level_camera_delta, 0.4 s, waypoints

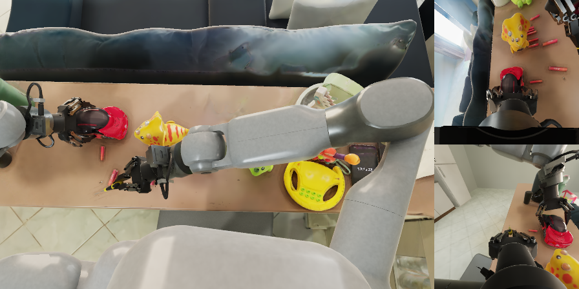R -263 808 123, -78 61 -17, -20 1 98, 14. L -356 844 313, 35 87 36, -3 39 -92, 87. Camera 892, 0 96 28, 100 0 0

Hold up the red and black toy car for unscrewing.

R498510499500500500486 L500500500501500500502
